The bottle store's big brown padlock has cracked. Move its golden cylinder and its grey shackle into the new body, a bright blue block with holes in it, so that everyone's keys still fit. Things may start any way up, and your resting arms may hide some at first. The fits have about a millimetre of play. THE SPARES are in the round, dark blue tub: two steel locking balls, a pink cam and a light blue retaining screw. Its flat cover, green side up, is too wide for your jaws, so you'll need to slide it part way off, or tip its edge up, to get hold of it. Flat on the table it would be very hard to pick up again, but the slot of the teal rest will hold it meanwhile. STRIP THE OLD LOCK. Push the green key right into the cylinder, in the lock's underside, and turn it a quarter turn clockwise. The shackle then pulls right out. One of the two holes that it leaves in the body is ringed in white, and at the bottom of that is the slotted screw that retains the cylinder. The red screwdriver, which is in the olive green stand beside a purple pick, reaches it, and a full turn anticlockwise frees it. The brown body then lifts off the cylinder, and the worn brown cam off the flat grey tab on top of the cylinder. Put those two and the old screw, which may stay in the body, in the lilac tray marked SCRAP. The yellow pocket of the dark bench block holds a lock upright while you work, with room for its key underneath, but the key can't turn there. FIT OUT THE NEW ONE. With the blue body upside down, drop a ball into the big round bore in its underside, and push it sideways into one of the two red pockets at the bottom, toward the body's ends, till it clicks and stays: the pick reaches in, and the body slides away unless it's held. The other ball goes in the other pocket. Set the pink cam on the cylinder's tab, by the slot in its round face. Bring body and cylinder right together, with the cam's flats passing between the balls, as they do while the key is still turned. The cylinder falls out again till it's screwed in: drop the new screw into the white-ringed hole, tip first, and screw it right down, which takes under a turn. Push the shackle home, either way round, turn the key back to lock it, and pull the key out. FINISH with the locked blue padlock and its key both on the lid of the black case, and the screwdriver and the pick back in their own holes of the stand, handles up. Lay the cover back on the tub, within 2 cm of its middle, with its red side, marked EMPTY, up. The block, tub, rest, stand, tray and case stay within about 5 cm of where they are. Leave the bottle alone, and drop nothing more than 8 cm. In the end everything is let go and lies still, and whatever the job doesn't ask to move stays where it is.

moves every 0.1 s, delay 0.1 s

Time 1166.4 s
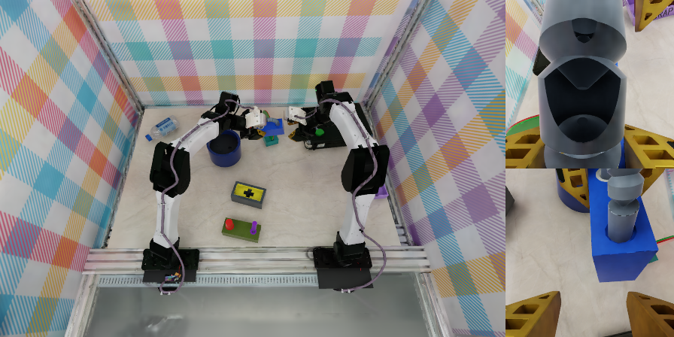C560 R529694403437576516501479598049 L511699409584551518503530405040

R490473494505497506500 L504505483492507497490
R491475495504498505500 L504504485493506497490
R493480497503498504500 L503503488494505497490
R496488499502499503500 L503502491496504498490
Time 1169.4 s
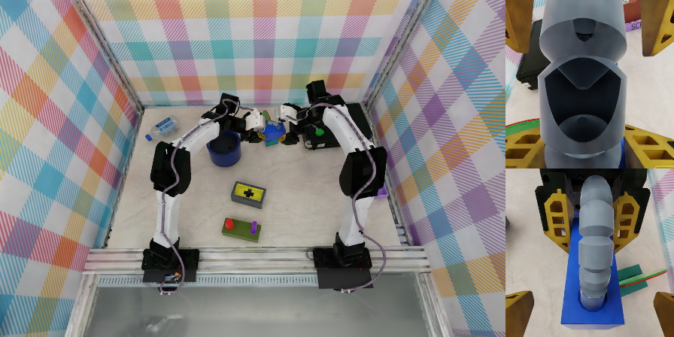C560 R518690403430569520499472596091 L512700405587549509497523403040

R496520504
R498518504
R499518503
R499518503
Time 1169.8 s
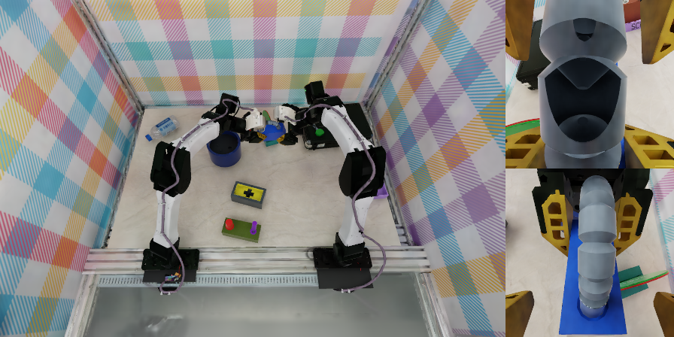C560 R518691403430569520499472596091 L512700405587549509497523403040

R499518503
R499517502
R499515502
R499512502
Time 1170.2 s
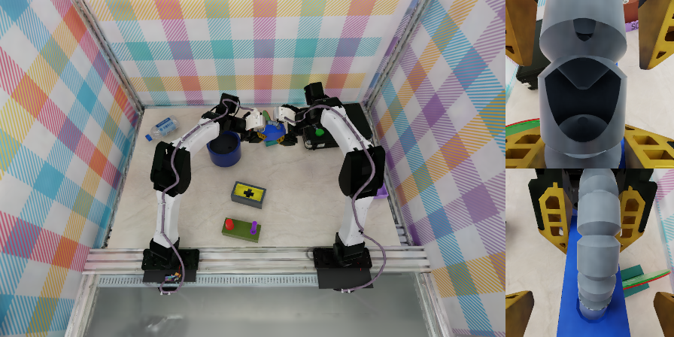C560 R518694404431570520499472596091 L512700405587549509497523403040

R499506501
hold
hold
hold
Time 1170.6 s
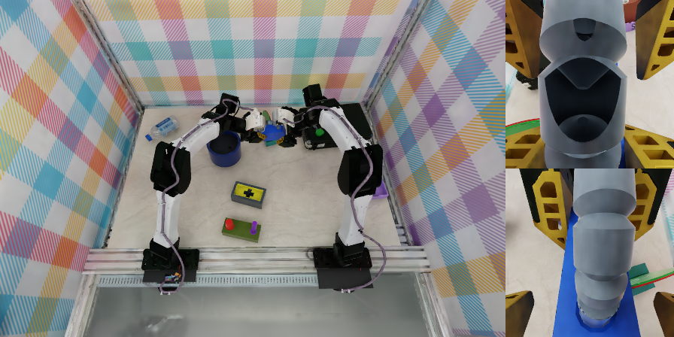C560 R517696404431570519499473596091 L512700405587549509497523403040

R500499499500500501460
R500499499500500501460
R500499499500500501460
R500497500501500501460
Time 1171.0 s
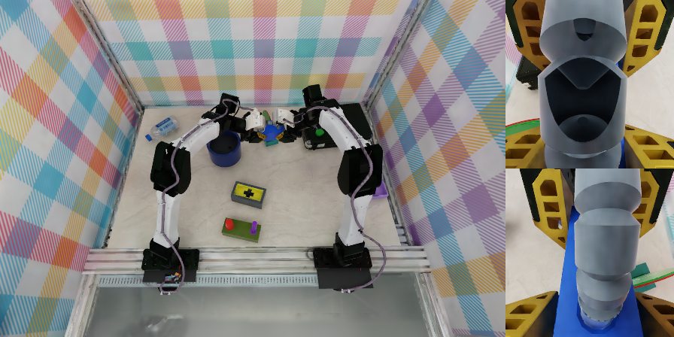C560 R517696404431570519499474596043 L512700405587549509497523403040

R500497500501500501460
R500497499500499501460
R500497499500499501460
R500497499500499501460
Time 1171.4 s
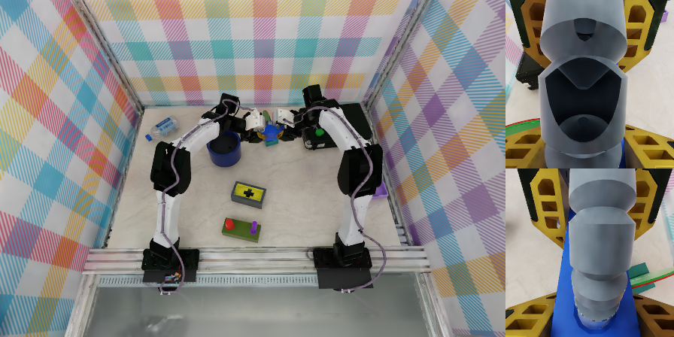C560 R517696404431570519500473596040 L512700405587549509497523403040

R500497499
R500497499
R500497498
R499497498
R499497498
R499497498
R499497498
R499497498
R499497499
R499497499
R499497499
R499497499
R499497499
R498497499 L500500500500499500530
R498497499 L500500500500499500530
R499497500 L500500500500499500527
R499495504 L498505496497500502500
R499495505 L498505495497500502500
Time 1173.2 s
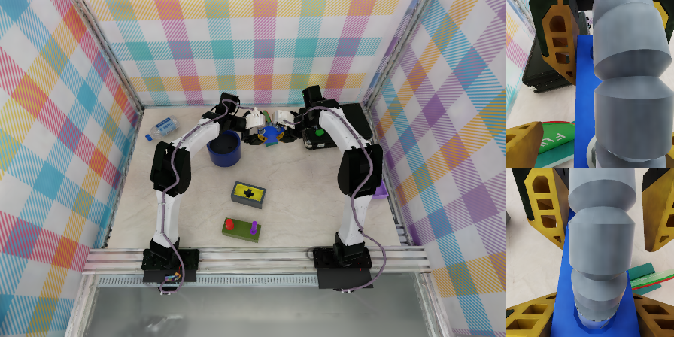C560 R518697403432571517498475597040 L513698406587547511498526403068

R498495505 L498505495497500502500
R498495505 L498505495497500502500
R498495504 L485498494497500502500
R499496505 L473491492497500502500
R508495510502505501490 L461484490497499502500
R517493516501508502490 L455476488498498502500
